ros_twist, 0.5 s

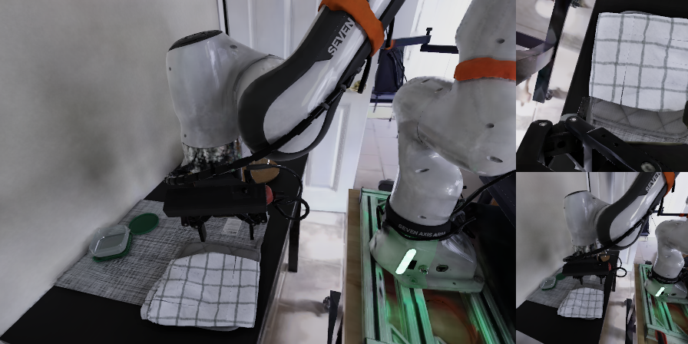R 353 179 164, 0 0 -100, 95 31 0, 85. Camera 177 491 536, 28 -80 -54, -95 -30 -5

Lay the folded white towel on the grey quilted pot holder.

finished: true
